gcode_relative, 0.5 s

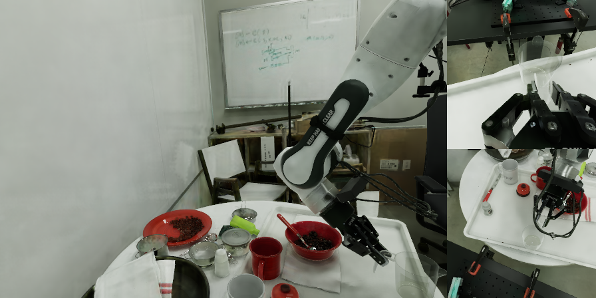R 384 -72 101, -77 9 -63, 14 99 -3, 24. Camera 383 560 520, 55 -80 -24, -83 -55 -7

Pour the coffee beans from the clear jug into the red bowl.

G91 G1 X0.2 Y-0.4 Z-1.0 A-0.1 B0.3 C0.0 S0.3
